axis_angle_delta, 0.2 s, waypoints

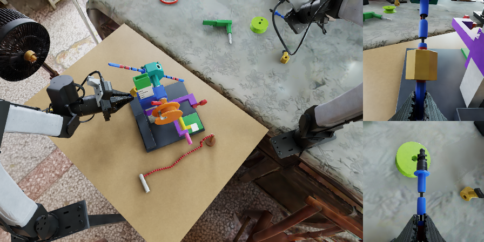R 371 -495 131, 62 -3 -78, 37 -87 32, 7. L 288 79 76, 1 -98 -21, -100 -2 3, 8. Camera -83 15 709, 36 -10 -93, -32 -95 -2

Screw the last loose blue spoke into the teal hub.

right position: 1.7 2.6 3.8; rotation: -0.60 -0.28 0.75 11.6; gripper: 0.0
left position: 0.2 -0.2 0.2; rotation: -0.15 -0.95 -0.26 0.9; gripper: 0.5
